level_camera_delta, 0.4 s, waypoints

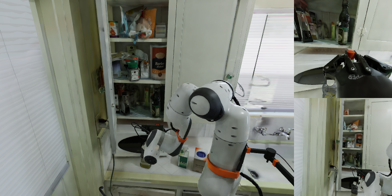R 74 610 990, 16 2 99, 98 -7 -16, 29. Camera 978, 0 37 93, 100 0 0

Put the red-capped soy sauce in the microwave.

R532650495505493503471
